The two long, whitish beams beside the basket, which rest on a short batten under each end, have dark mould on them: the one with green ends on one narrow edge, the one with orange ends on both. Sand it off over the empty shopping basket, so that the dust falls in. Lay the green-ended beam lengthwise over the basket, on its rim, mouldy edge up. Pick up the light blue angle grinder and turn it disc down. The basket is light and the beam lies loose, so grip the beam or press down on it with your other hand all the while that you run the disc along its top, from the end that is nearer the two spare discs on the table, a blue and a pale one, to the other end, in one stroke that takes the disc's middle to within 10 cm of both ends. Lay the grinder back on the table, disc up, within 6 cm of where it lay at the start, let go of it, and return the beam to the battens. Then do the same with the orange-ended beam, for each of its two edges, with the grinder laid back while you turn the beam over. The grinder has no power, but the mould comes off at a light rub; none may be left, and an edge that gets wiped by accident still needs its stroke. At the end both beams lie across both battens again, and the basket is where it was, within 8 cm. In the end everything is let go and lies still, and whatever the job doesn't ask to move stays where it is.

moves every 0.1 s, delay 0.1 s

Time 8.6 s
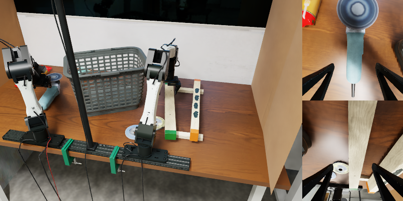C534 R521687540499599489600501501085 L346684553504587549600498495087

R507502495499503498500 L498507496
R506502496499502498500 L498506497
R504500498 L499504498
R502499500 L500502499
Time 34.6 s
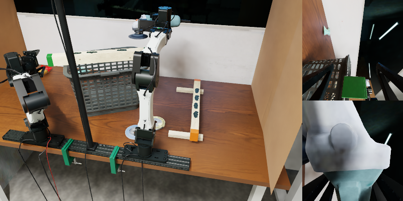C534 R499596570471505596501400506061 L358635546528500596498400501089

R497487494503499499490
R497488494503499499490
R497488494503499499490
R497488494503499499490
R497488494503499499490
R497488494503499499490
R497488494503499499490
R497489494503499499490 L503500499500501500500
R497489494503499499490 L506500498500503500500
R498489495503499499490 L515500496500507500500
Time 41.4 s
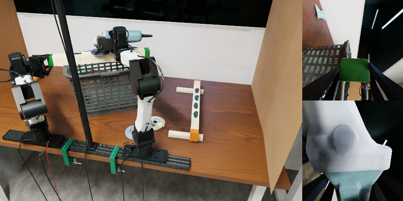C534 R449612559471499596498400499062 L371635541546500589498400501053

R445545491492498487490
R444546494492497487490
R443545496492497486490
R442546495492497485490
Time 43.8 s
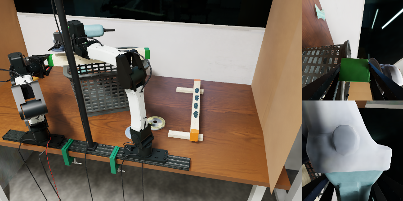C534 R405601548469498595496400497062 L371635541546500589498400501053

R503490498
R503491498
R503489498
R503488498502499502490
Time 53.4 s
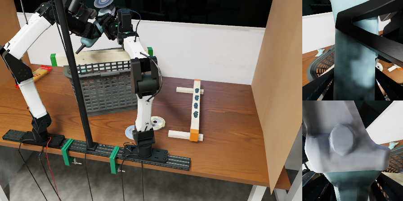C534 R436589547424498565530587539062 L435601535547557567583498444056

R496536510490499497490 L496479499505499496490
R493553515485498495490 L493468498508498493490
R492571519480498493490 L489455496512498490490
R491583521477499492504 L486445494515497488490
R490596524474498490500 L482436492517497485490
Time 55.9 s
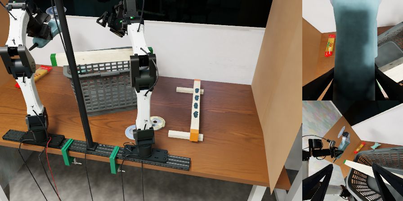C534 R441592545420525555557560556086 L363614558508576565597509477056

R489576521490486478500 L478486505519503499490
R489576521491486478500 L486492503518504497490
R489577520491486478505 L497498502518505496490
R489578519491486478505 L505498502520505495490
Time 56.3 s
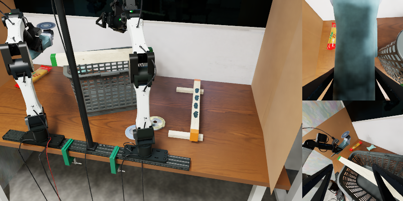C534 R440592547421532552561540568087 L346636560503583556599507485056

R489580518491486477500 L512499504522505496490
R488581518491487477500 L516497504523504496490
R489581517491487477500 L517494506524503497490
R490582516491487476500 L515491511525501497490
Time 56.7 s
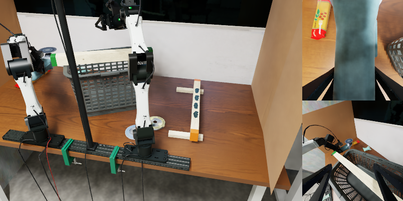C534 R440594547423539550560518578090 L343668558505589545599501488056

R491583515491487476500 L513487517527500498490
R492583515491487475500 L512486523527499498490
R493584513491487475500 L511478529527501498490
R493585513491487475500 L509473535527502497490
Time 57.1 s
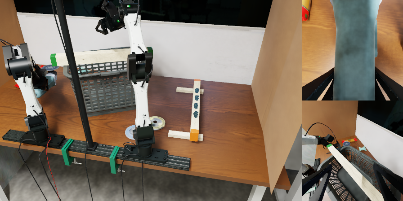C534 R440596547427545551554494584090 L344691552503591542600500492056

R493586511490487474505 L508470540527504497490
R494586509490487474505 L507471542526504497490
R495585509490486474500 L509469540524505496490
R496586507489486473500 L509467539524505496490
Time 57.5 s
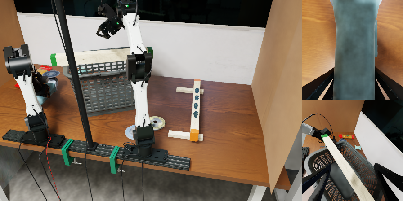C534 R440598547432550554544469584094 L344702552502590544600502493056

R496587505488486473500 L508467537522504496490
R496585505489486473500 L508468536521504496490
R497585503488486473500 L508480525515503496490
R499586501487487472500 L509492515509501496490
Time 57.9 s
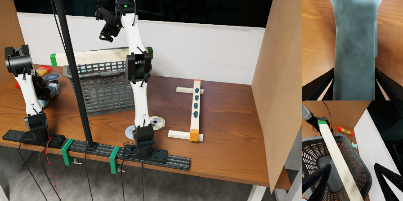C534 R441602547437554556528449581094 L344707554502588547600502493056

R500584498487487472500 L510501504503500496490
R500581496487487473500 L510510495498499496490
R500579495487487474500 L509506496498499496514
R500578495486488475500 L509502496498499496500
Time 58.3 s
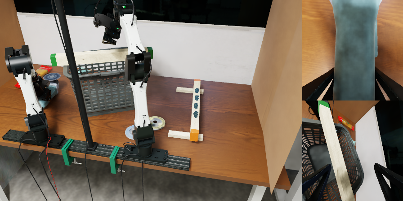C534 R442605547444559558509435575094 L344708554502588548600501493056

R500577496484489477500 L508495497499500496528
R499576498483490478500 L507487500500500497517
R498575498480493483500 L506485504502500498508
R496575497478495486500 L503483509505499499500
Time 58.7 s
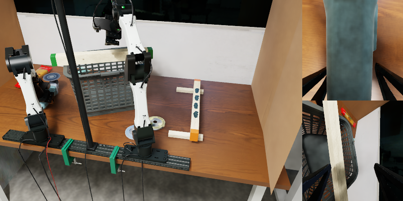C534 R444607547449561561494427568094 L345710551505590543600498493085

R496574497476497489500 L502481512506499500500
R495572497475497490500 L502482511506499500500
R495572497474497491500 L501482512506499500500
R494572497474497491500 L502482511506499500500
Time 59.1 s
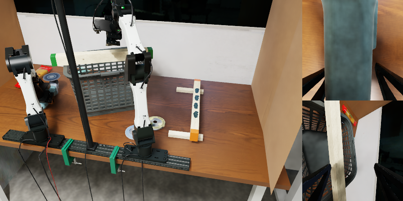C534 R444608547450562561490426567094 L346710551505590542600498493085

R494568499476498492500 L501484510505499500500
R495559502479499494500 L501489507504500500500
R497542501485499496500 L501495503
R499522499492500498500
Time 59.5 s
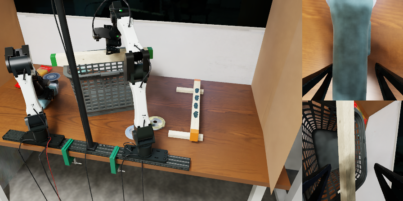C534 R443621546454574549485439578094 L346706553504588547600498494085

R500507497497500500500
R500501497
R500498497
R500497497
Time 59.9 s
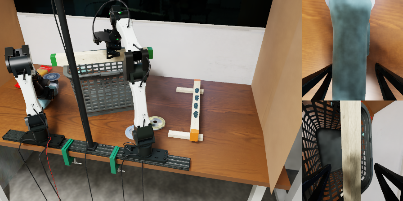C534 R443626546455577545484444581094 L346706553505588547600498494085

R500497498
R500497498
R500496498
R500496498
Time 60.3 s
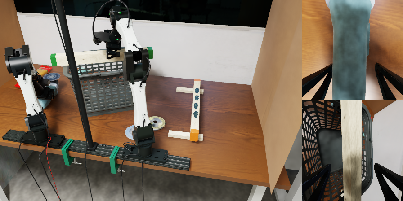C534 R443626546455577544484444581094 L346705553505588547600498494085

R500496498
R500495499
R500496499
R500497500
R500498500
R500497500
R500498500
R500498500
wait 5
R497502502499499500500 L500498499
R493507503497499499500 L500494499
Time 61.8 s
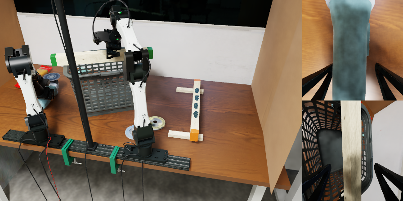C534 R443625546455577545484444581094 L346705553505588547600498494085

R486519508493499499500 L500483498
R480536515489499498500 L500474497
R481552519486500496500 L497462500
R483557518486500496500 L495454503503500501500
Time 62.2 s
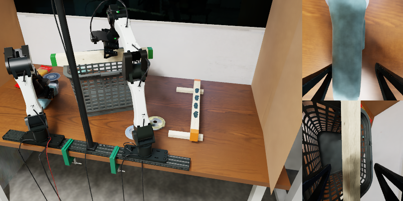C534 R439627546454578541483446582094 L347702550506589544600497494085

R490546513489500497493 L495460503503500501500
R494541511491501497493 L495468504503501501500
R497534509493501498500 L495481503
R497530507494500498500 L494489503
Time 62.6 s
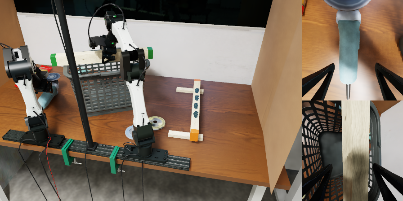C534 R436635549455582536482452586089 L348691550506589545600497493085

R498525505494500498500 L494492504
R498521505495500498500 L494493504
R498520505496500498500 L494493504
R498520505496500498500 L494493504
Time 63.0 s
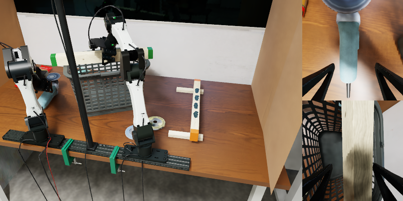C534 R436637549455582535482453587089 L348690550506589546600497493085

R500514500496500498495 L495495503
R501504494496500498495 L497498501
R502495490498500499491
R501488491500500500493
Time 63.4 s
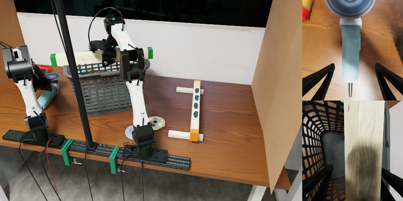C534 R436641549457585531481458589083 L346688551505588547600498493085

R501487493501500500484
R501487494502499500487
R500490495502499500460
R500493495501499500460
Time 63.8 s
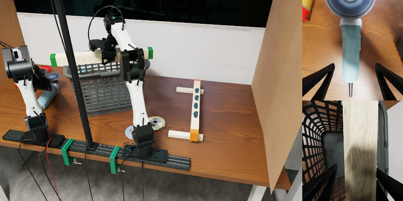C534 R436638549456584533482456588058 L346688551505588547600498493085

R501497493499499499460
R502497496501499499462
R502497496501499499462
R502497496500499499462
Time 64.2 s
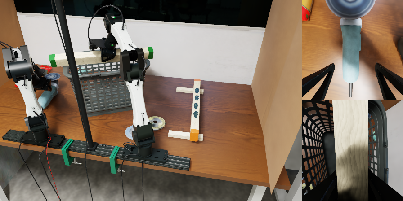C534 R436638548456584532483457589038 L346688551505588547600498493085

R501497496
R501496498
R501497499
R500496500
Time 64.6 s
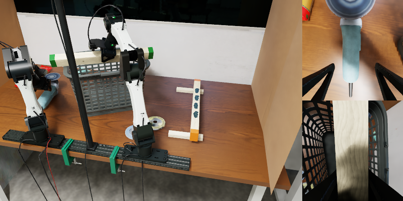C534 R436638547456584531482458589038 L346688551505588547600498493085

R500497500
R500497500
R500497502
R500497501
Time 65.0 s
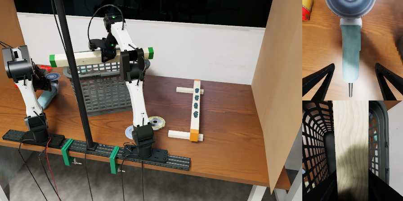C534 R436638546456585531482458589038 L346688551505588547600498493085

R500498501
R500498502
R500498502
R500498502
R500498502
R500498502
R499489500504500501490
R499480498506499502490
R500464493509499504490
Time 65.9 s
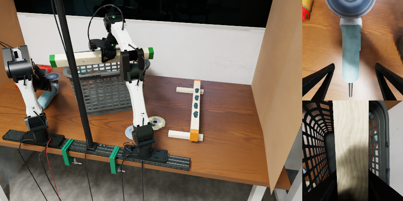C534 R436638546457585531481458589038 L346688551505588547600498493085

R500449487512499506490
R502442477512500507490
R504440466510501508490
R518444466508508509490
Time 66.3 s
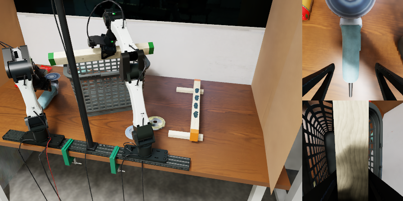C534 R437631543457584533478455587038 L346688551505588547600498493085

R532442471509515511490
R549449479506525513490
R561463488502532513490
R569478498499538514490
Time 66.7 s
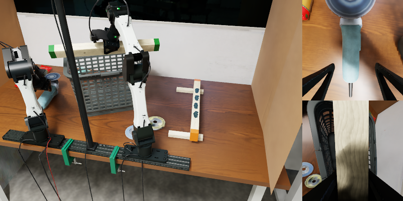C534 R445619534457580542489449586038 L346688551505588547600498493085

R571488503498541514490
R572493503497542515490
R574494501498543516490
R574496501500544516490
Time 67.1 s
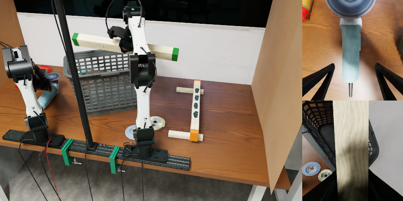C534 R468619536470579553527453584038 L346688551505588547600498493085

R574498500501544516490
R573505499500544516490
R572511499499543516490
R569521498498542516490
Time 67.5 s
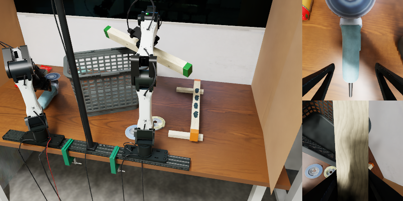C534 R493624538487579560564461566038 L346688551505588547600498493085

R567529498498541516490
R563540497497540516490
R560546496496539516490
R555554495495538516490
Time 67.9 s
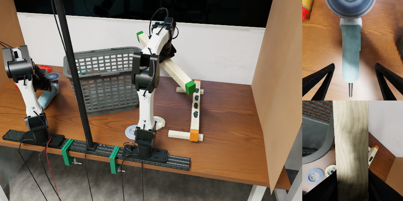C534 R515639540501583555589474538038 L346688551505588547600498493085

R553562496494537516490
R549571497493536516490
R546576496492534515490
R539571494493531513490
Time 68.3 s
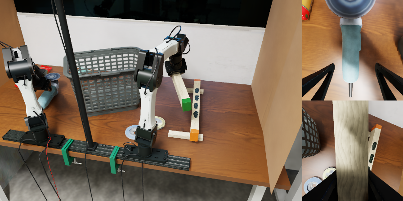C534 R531660540507588546599488508038 L346688551505588547600498493085

R534564494495528511490
R522551495499521508490
R513541496501514505490
R507535496502510504490
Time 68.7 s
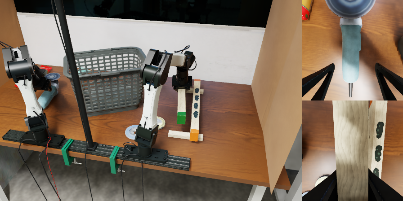C534 R540683539509592538599495488038 L346688551505588547600498493085

R505534497502508503490
R505528497502507503490
R504522496501507504490
R504511496502507503490
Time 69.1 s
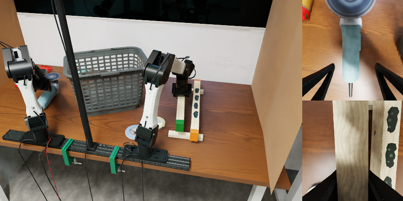C534 R540693539509592537599496487038 L346688551505588547600498493085

R505503498503507502490
R505499498503507502490
R505499498503506502490
R505504498503506502490
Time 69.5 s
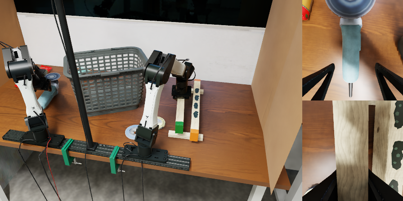C534 R540696539508593537599497486038 L346688551505588547600498493085

R505509498503506502490
R503516495500506503490
R501523492498505504490
R500523490497505504490
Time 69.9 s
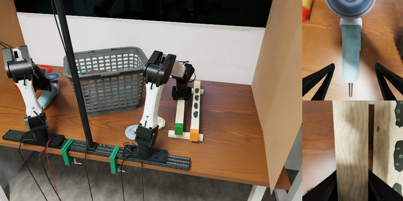C534 R540698539509592538599497485038 L346688551505588547600498493085

R499519488496505504490
R501508492498505503514
R503500495500505502506
R503497495500505502523
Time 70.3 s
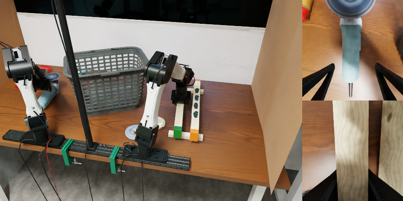C534 R539703537507594535599498485043 L346688551505588547600498493085

R503494495500504502515
R503494495500504502509
R503494495500504501500
R503496495500504502500
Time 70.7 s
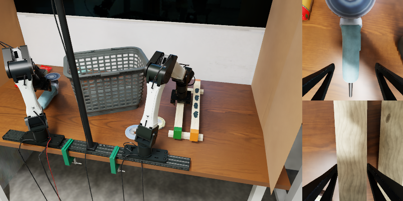C534 R540702538507593535599498484061 L346688551505588547600498493085

R503497495500504502500
R503498495500504502500
R502498495500504502500
R501498496500504502500
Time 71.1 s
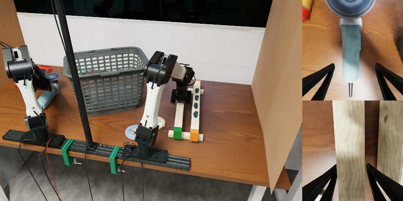C534 R540702537507593535599498483061 L346688551505588547600498493085

R500499497
hold
hold
R499501499
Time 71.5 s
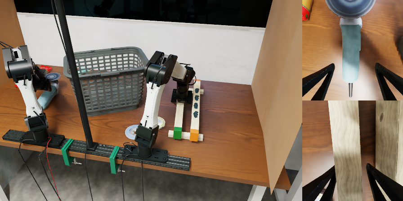C534 R541701537508593535598499480061 L346688551505588547600498493085

hold
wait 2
R499496499
R499492499
R501478501
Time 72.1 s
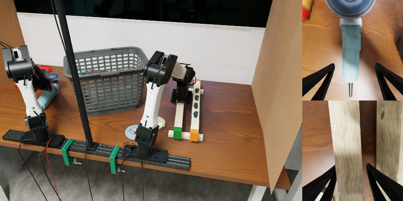C534 R540701536507594534598500480061 L346688551505588547600498493085

R503466503
R511455506501499498500
R517451506500499498500
R528458504497498498500
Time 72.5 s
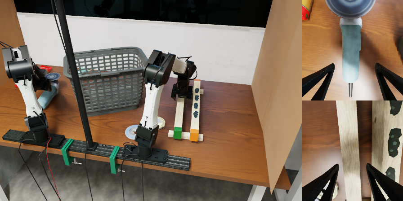C534 R540691535505595531598502479061 L346688551505588547600498493085

R535467501495497499500
R540490500492495499500
R541513498489495501500
R532526498489494501500
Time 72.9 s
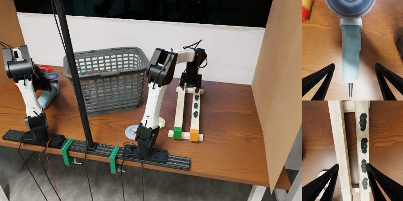C534 R551677534505596527598501478061 L346688551505588547600498493085

R525528499491494500500
R514520499493495499500
R508515500495496499500
R506513499496497499500
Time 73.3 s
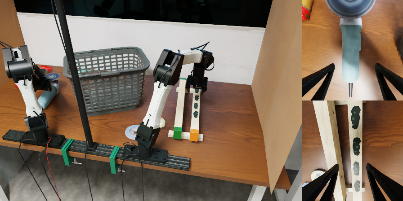C534 R558681534503598522598501480061 L346688551505588547600498493085

R505513499496497499500
R505513499496497499500
R505513499496498499500
R504512499496498500500
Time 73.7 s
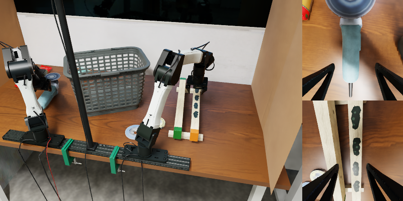C534 R558681534503598521598501482061 L346688551505588547600498493085

R503508500
R502503500
hold
hold
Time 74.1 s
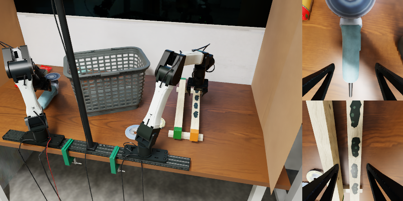C534 R559684534503598519599500484061 L346688551505588547600498493085

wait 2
R500505500
R501510500
R502523499
R502537498
R497548494497500502500
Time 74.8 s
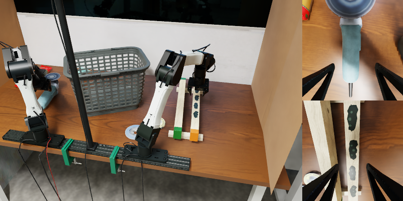C534 R561685535505598521599498483061 L346688551505588547600498493085

R495552492496500503500
R494543492497500503500
R494533493497500503500
R494521494498500502500
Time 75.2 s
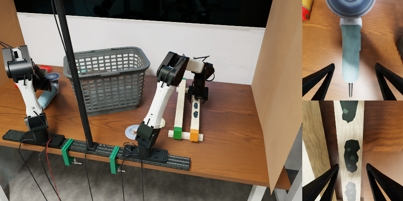C534 R561698535505598520599499483061 L346688551505588547600498493085

R494514495
R494511494
R494510494
R494509495
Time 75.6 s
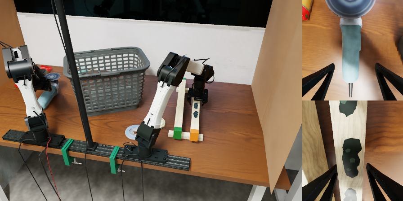C534 R561700535504598520599499483061 L346688551505588547600498493085

R495508495
R496506496499500501460
R497503498499500501460
R498501499500500500460
